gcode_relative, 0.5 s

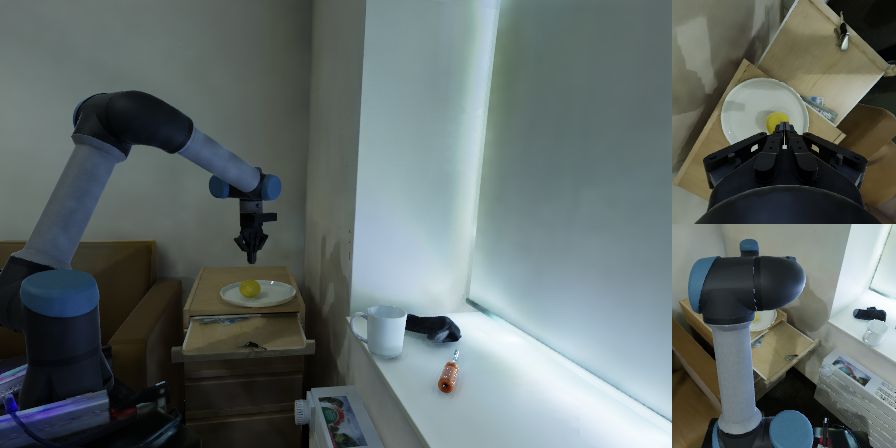R 641 213 192, 0 0 -100, -100 8 0, 1. Camera -284 -845 508, 79 60 -14, 61 -79 2

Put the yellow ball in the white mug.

G91 G1 X7.4 Y13.9 Z-28.3 A0.0 B0.3 C1.2 S42.2
